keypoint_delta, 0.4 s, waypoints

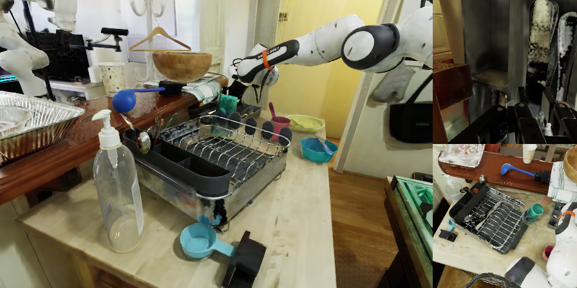R 60 336 1113, -43 85 31, 70 53 -48, 18. Camera 380, 2 44 90, 100 -4 0

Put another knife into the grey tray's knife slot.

R501500501491493505509507493
